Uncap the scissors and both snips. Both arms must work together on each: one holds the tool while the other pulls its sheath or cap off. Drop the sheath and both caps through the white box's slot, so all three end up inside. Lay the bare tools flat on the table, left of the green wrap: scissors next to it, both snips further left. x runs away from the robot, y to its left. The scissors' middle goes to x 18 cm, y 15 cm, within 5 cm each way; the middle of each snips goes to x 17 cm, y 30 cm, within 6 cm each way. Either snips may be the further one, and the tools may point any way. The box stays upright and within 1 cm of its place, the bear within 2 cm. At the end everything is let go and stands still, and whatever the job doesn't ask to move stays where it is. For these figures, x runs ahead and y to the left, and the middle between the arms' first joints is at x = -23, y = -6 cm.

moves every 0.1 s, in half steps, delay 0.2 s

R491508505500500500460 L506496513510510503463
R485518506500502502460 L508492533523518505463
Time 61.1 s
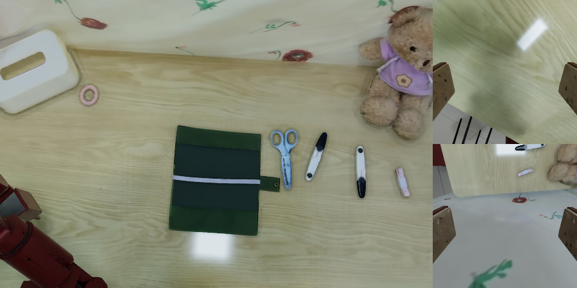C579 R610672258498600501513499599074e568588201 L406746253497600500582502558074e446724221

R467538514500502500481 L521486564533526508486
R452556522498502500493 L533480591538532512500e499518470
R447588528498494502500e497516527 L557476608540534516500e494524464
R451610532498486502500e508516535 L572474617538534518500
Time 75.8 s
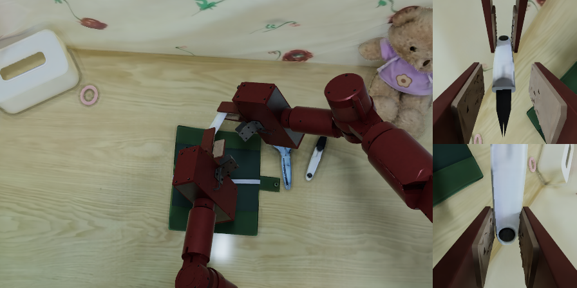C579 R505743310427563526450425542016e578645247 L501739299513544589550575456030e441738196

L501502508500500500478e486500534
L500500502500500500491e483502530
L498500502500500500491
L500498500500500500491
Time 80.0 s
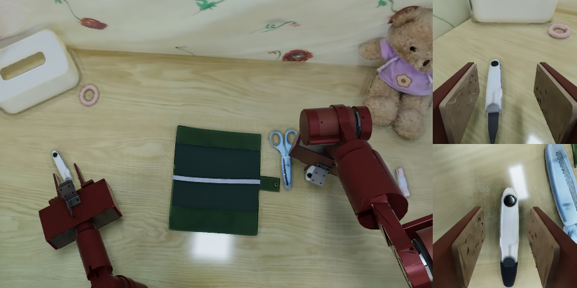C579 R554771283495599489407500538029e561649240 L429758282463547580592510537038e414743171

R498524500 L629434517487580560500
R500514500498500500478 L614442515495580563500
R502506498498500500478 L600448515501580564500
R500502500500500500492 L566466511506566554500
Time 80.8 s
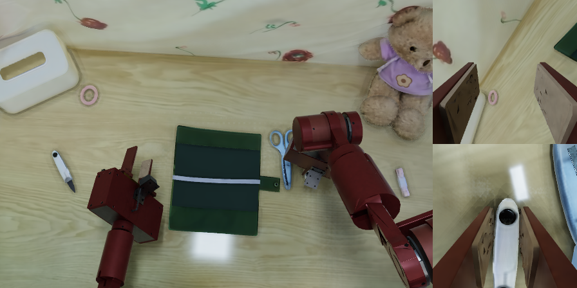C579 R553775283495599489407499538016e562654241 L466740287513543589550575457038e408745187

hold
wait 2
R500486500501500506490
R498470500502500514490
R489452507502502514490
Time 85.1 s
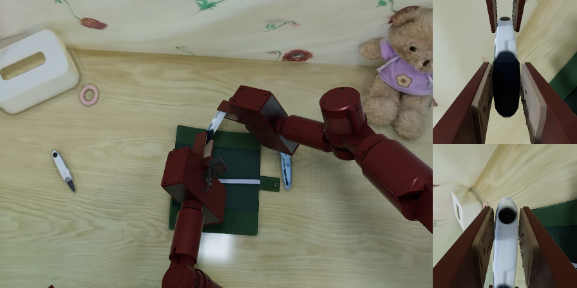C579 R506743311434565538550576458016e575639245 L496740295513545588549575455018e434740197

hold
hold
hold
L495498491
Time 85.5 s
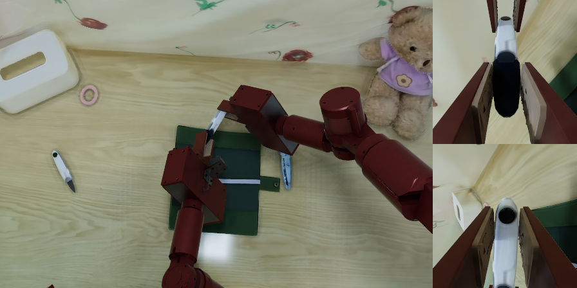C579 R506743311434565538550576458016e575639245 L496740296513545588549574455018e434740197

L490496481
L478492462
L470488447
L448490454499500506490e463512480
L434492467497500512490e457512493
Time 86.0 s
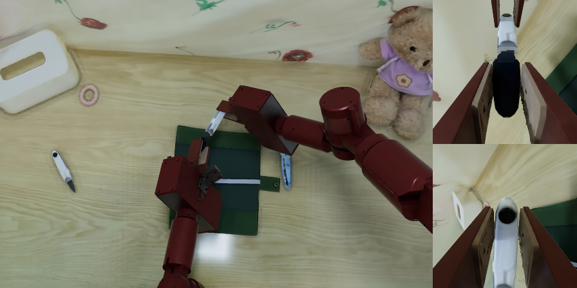C579 R505742311433565537550576459016e575639245 L491737287513545588548575455018e430742194

L404496505491502547490
L381500536483506580490
L373498553476508589490
L373498555472510590490
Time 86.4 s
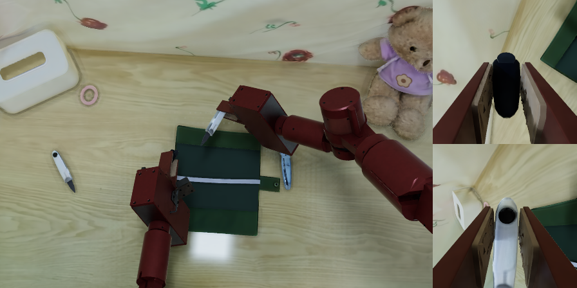C579 R505742311433565537550576459016e575639245 L469737289495555584511583446017e425742200

L376500562472510574490e488480574
L379504570474508557490e482484556
L386510577477510543490
L393514585478514533490
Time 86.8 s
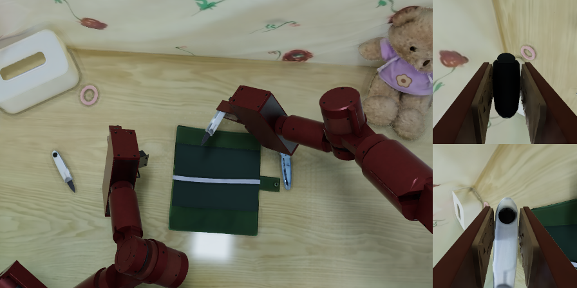C579 R505742311433565537550576459016e575639245 L444738303471562573465564432017e421738216

L398516590472522535490e462478555
L400520596467528544490e474472557
L406522597463528545490
L408520597461528543490
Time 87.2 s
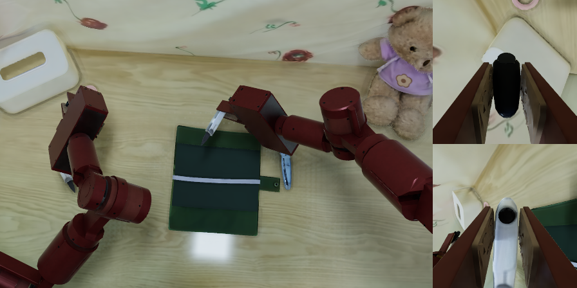C579 R505742311433565537550576459016e575639245 L425742320465567565440538429017e415734227

L425518583468526534490e514464549
L441520565473522525490
L461528545485510514490
L473532531
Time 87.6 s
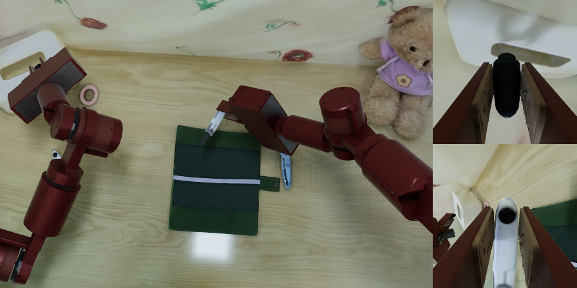C579 R505742311433565537550576459016e575639245 L409747337458572555421501439017e414727237

L484532518e523504489
L489528513e533506486
L498520504500500500514
L500508500500500500513
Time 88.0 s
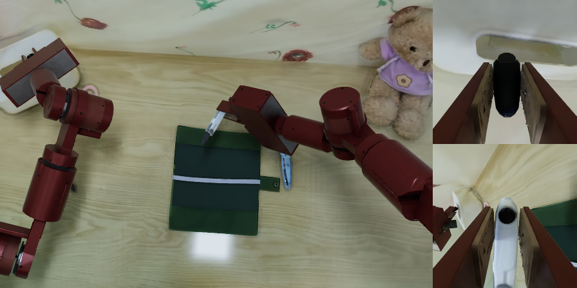C579 R505742311433565537550576459016e575639245 L405753343457572555421500439017e416725239

hold
Le515500494
Le515500494
hold
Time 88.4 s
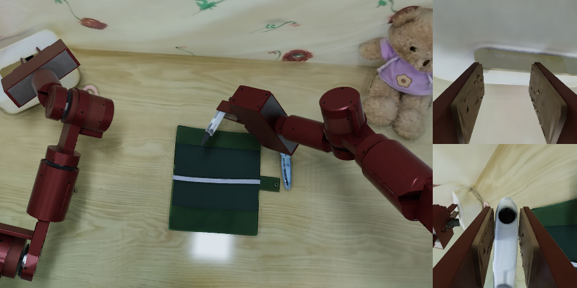C579 R505742311433565537550576459016e575639245 L404753343457572555421499439030e418726238

hold
hold
hold
hold
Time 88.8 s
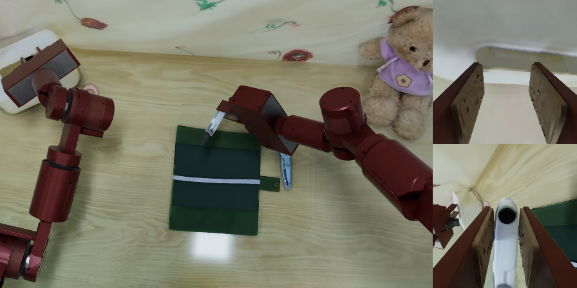C579 R505742311433565537550576459016e575639245 L405754343457572555421499439030e419726238

hold
hold
hold
L505490493
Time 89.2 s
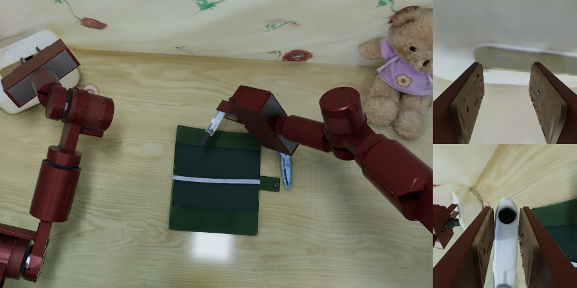C579 R505742311433565537550576459016e575639245 L405754343457572555421500439030e420726238

L511478487
L529462469
L545452451502500498500e561506469
L572460427518488482500e581522434
L592472411533474468500
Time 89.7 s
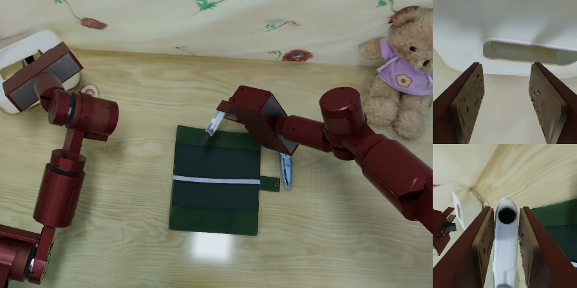C579 R505742311433565537550576459016e575639245 L410746337457572555421500439030e425727233

L600482404536470460500
L600480406539468453500
L604482410539470451500e531526400
L607484411537472452500e516524408
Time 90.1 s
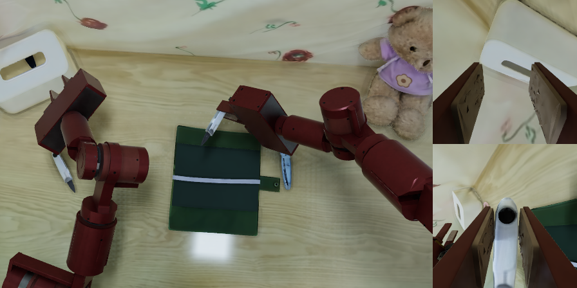C579 R505742311433565537550576459016e575639245 L430740317464567565443539428030e438732215

L610484419526482465500
L616484424515492476500
L623484436523490451500e512504444
L626486443532488426500e485516441
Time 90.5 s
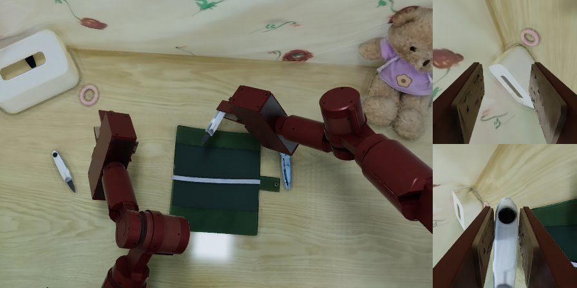C579 R505742311433565537550576459016e575639245 L453736300472561574468567433030e444736197

L627488451531490416500
L632488455526490412500
L629492463517494422500e483510472
L623494468510498430500e478512501
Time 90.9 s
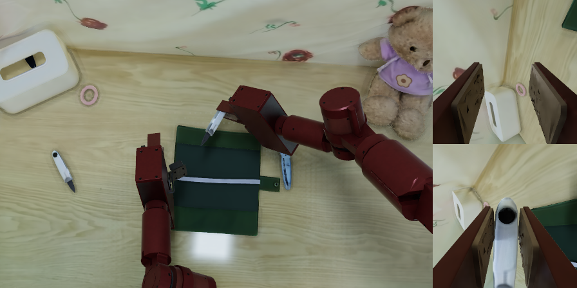C579 R505742311433565537550576459016e575639245 L484732289503550587530582451030e444737185

L580512515506500463500
L546530553501500494500
L521530562e491502576
L513522557e479504577
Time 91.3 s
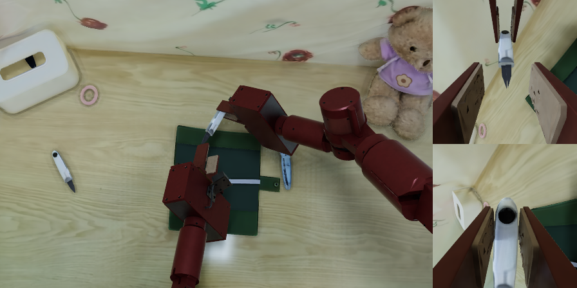C579 R505742311433565537550576459016e575639245 L499736291513546588548575454030e442738187

L503516546
L504512532
L504508518500500500478e485502530
L503502508502500500478e481502528
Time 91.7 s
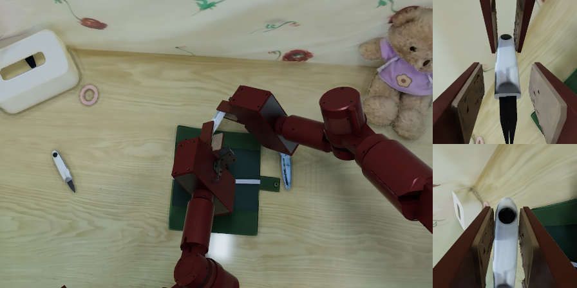C579 R505742311433565537550576459016e575639245 L501740301513545588549575454024e440738199

L498500502502500500491
L498500500500500500491
L500500500500500500491
hold
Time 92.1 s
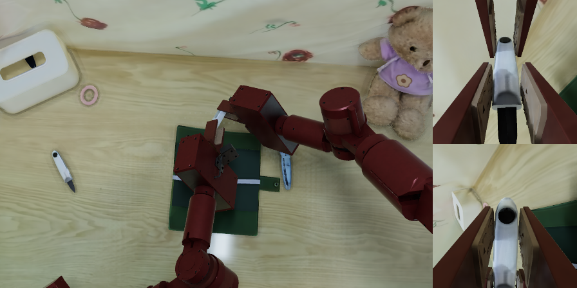C579 R506743311434565538551576459016e575639245 L501740301513545588549575455018e439738201

R500500500500500500514
R502498500500500500514
R502496498500500500505
R504496500 Le490500515
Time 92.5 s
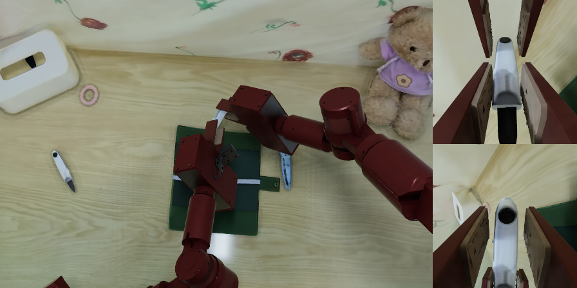C579 R506743311434565537551576458029e576639245 L501740301513545588549575455018e438738202

R511490495 L490506499e480506514
R519484490e533480504 L478512499
R531482490e543478505 L451522492498498498490
R539486491 L430530486498496496490
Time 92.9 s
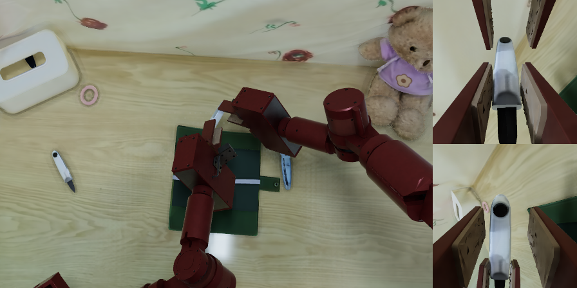C579 R508741309434565537550576458029e578637245 L499741302513545589549575455018e435739202

R530492495506494497513 L403534477495470474490
R516498498511488493513 L384536471493444455490
R512500499522474481500 L377536466496432446490
R512500497533460474500 L375536464499426442490
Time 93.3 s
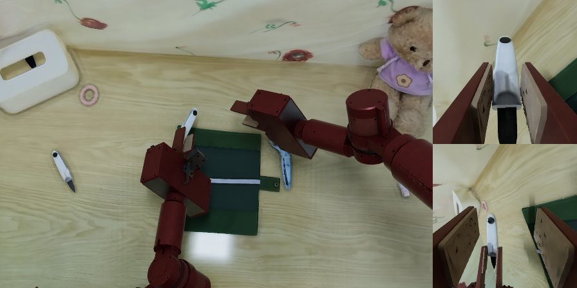C579 R514739308434565537554576464042e584634246 L480747297502546589571562466018e428742193

R512500497545442467500 L375536464506424443490
R512502499552432460500 L375534464512424444490e486502463
R512502499554426458500 L379534465518430450490e475504471
R510502499554422460500 L383534467521436455490
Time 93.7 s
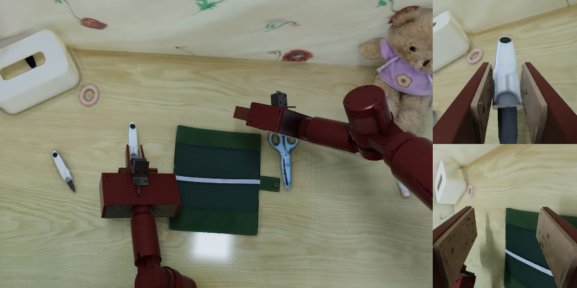C579 R517740307437571531578559523042e581632244 L450755289470548583595518524018e426743180

R512502499554420462500 L408540474513462474490
R512504497552420462500 L429546480505488493490
R512504499550418464500 L463552490
R510504499548416466500 L489556495
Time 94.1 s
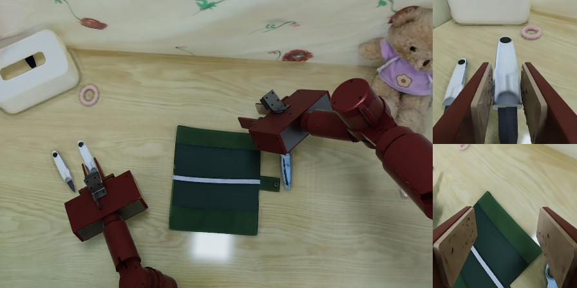C579 R519740307442577525555515582042e577632243 L432764284458547578588500547018e420743175

R512504499547416468500 L502540500
R512504499545414471500 L500526500
R510504499543412473500 L500514502500498498514
R510504499543412473500 L500506502500498498512
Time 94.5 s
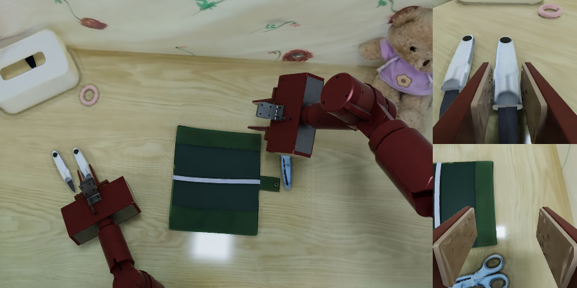C579 R522741307447583519501479598042e576633243 L431772284458547578588500547018e417744173

R512504499541412475500
R510504499540410477500e471516495
R510506499538408480500e469522493
R510506497536410480500
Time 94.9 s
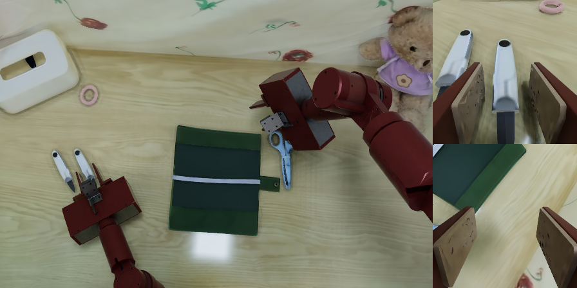C579 R524742307453587512436457564042e574636243 L431773284458547578588500548030e416744174

R512506497528424485500
R512504499523438489500
R510504499513458492500
R510504499507476495500e481514494
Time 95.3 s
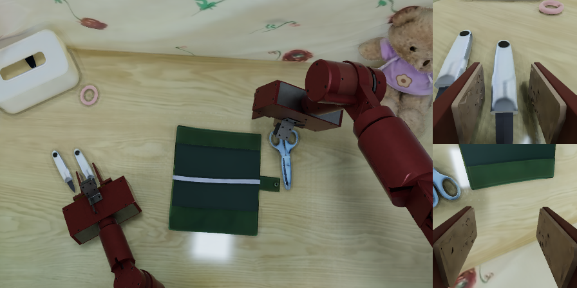C579 R526743306459591506409458506042e570640243 L431773284458547578588500548030e416744174

R506502499504488500500e483508494
hold
hold
hold
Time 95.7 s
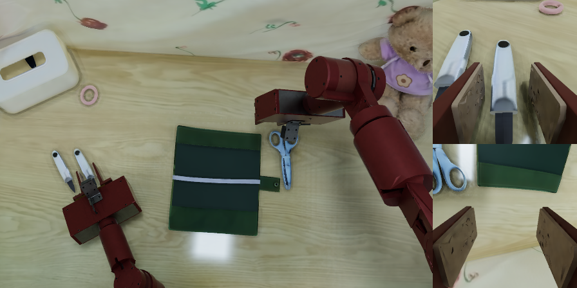C579 R527744306459591504409460495042e568642243 L431773284458547578588500548030e416744174

hold
R502502502e498502500
R507504509500502498500e500512502
R516506516500504496500e502522504
R525510521497504494500e505534507
R529514525497504494500e509546509
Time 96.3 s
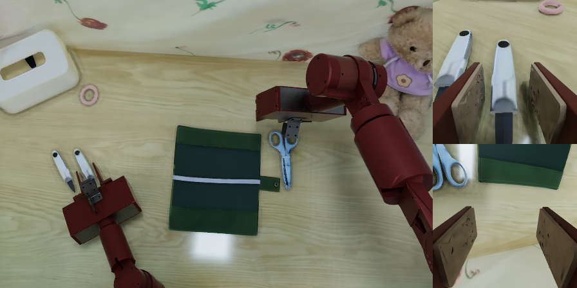C579 R529744309461592505408461497042e569646243 L431773284458547578588500548030e416744174

R533518524497504492500e509554507
R535520522495506491500e509562507
R534522516495504491500e511568505
R533526508495502489500e512572501
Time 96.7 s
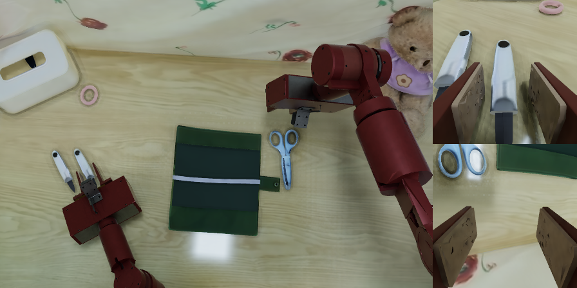C579 R535747314466594504406466501042e570655244 L431773284458547578588500548030e416744174

R528526499494502487500e510574497
R525528487494502487500e513574492
R518524478494498485500e513572488
R512524468494496485500e508578485
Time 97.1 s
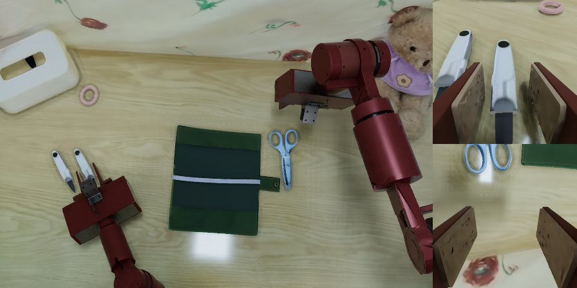C579 R541752314475597502403475504042e572671244 L431773284458547578588500548030e416744174

R503524457494496487500e512584481
R500526448494494487500e515582476
R498524444496494486500e511570477
R493520442496494486500e509560475
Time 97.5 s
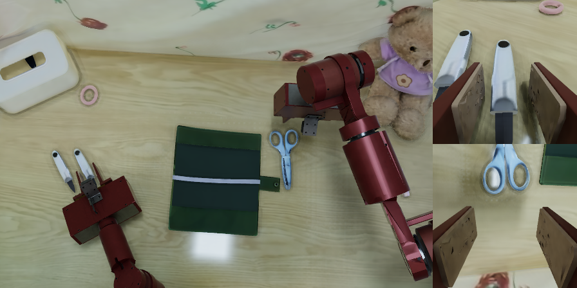C579 R543756306485599497401485502042e575685241 L431773284458547578588500548030e416744174

R493518442497492488500e507550477
R494514448497494490500e508544479
R495512454497496492500e504534481
R494508466498496496500e504526485
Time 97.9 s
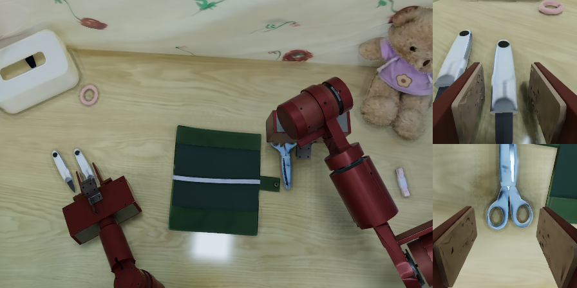C579 R541760295494600495400494498042e577697236 L431773284458547578588500548030e416744174

R498506480e503514492
R499502492e502506496
hold
hold
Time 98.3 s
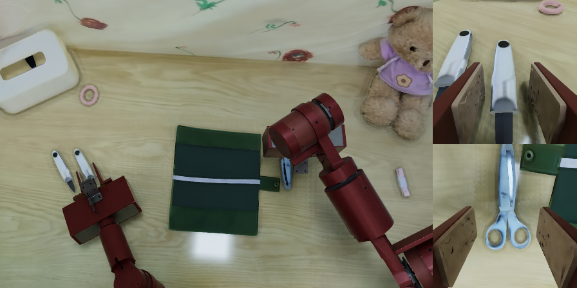C579 R541761290496600494400496497042e577701234 L431773284458547578588500548030e416744174

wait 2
R500512504500498496500 L502486498
R499526508 L504474496
R497542510500498496500 L518448496500502500508
R496554515499498494500e493468513 L530426497500502502508
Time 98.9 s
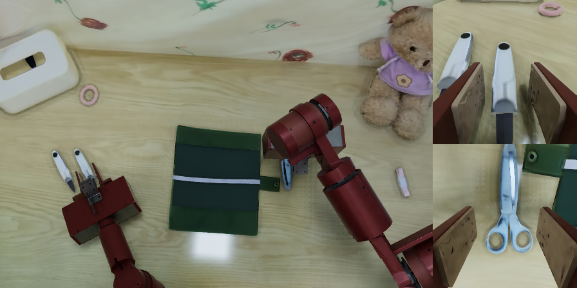C579 R541765291498600493400498496042e576698235 L432768284458547578588500547033e418743174

R495546511e500470514 L557424502490530521500
R501530508 L580428509480556538500
R500524502 L590434512482572552500
R500522500 L592436514487582560500
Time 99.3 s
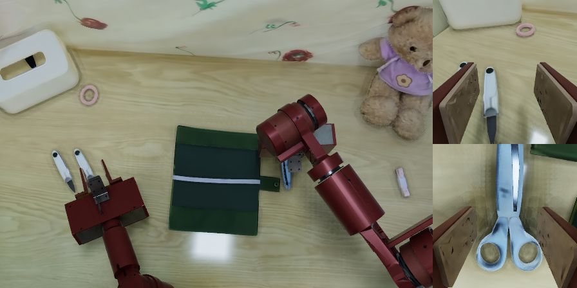C579 R541773293501600493400500495042e575695236 L442755284468548582595518527038e420743176

R500514500500500500471e509494505 L586444510493584565500
R498506500500500500471e511494507 L580446511502582566500
R500500504502500500490 L553462508506566554500
R500500500500500500491 L533476506509552541500
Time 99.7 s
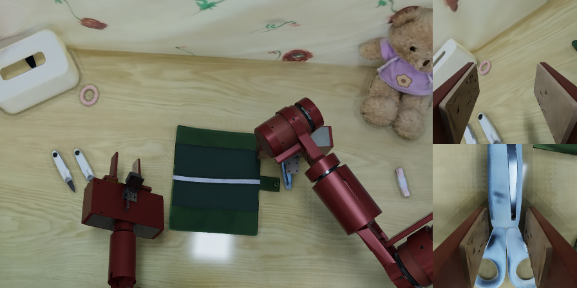C579 R540776292500600493400500495024e574694236 L461743287500545589572562469038e414745182

R500498500500500500491 L514490502505528524500
R500500500500500500491 L502496502501506506500e500500498
Le509500489
hold
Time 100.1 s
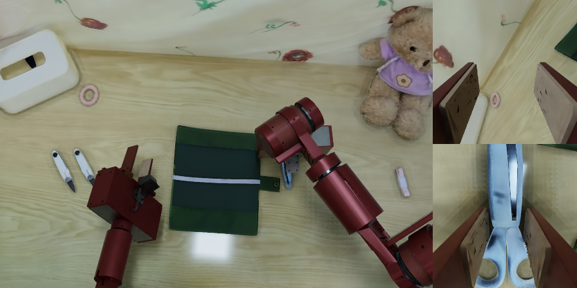C579 R540776293500600493400500495023e574693237 L465739287513543589550575457038e406745189

hold
hold
R500488500500500504490
R498476500
R491452505501502506490 L512498501
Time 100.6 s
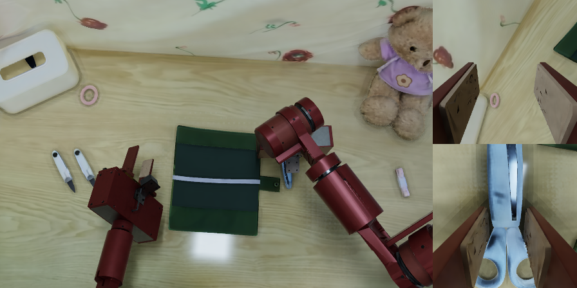C579 R540775293499600494400499495023e575693237 L466739287513543589550575457038e408745188

R477428513501502506490 L527498503e537500488
R441424533507516525490 L555494504e563498491
R411426548511532545490 L575492504
R403430553511542559490 L583488505
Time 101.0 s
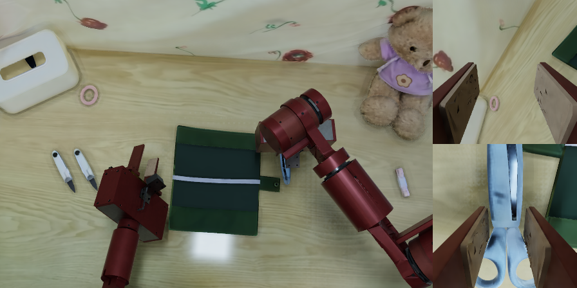C579 R533762296489599496401489500023e578693238 L471739288512544589550575457038e414745188

R397432552508544566490 L583488507
R414444544502542568490e534552480 L583486507
R428450538498542571490e533564470 L581486507
R455468525495532559490 L561490505
